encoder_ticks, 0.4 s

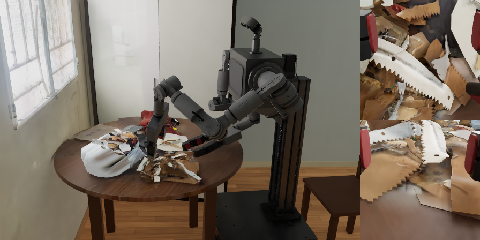R joints -88 88 -19 -95 -77 86 93, 320 -4 54, 90 39 -20, 38 -92 -10, 106. L joints -140 -93 132 -77 -55 88 -28, 504 14 92, 2 -58 -81, -46 -73 51, 106. Camera 561 1777 880, -10 -93 -34, -99 10 0
1048,3044,1829,971,1170,3024,3109,106,452,991,3553,1171,1421,3045,1734,106

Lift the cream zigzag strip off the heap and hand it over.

1049,3041,1828,979,1163,3025,3118,106,454,991,3553,1171,1422,3043,1735,106
